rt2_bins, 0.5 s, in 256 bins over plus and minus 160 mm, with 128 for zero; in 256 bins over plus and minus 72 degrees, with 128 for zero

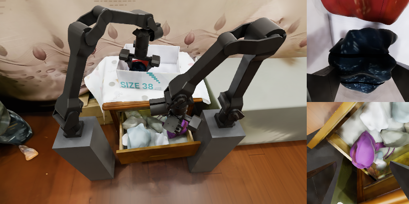R 31 -122 223, 20 -14 -97, 60 80 1, 86. L 283 46 317, 0 17 -99, -15 -97 -17, 62. Camera -339 19 810, 64 -5 -77, -7 -100 1

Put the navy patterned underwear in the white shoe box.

0 125 125 89 129 128 130 1 128 129 124 128 128 128 191
